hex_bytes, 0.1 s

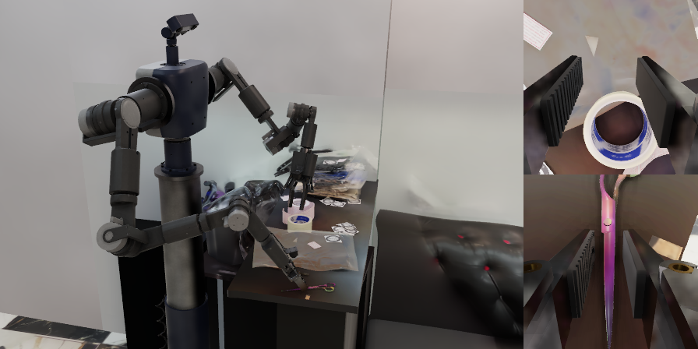R 122 871 1412, 56 82 10, 18 0 -98, 20. L 123 760 1760, -18 93 -33, -86 1 50, 38. Camera 892, 0 34 94, 100 0 0

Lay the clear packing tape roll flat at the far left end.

7FB801807800800800B32800800800800800800778
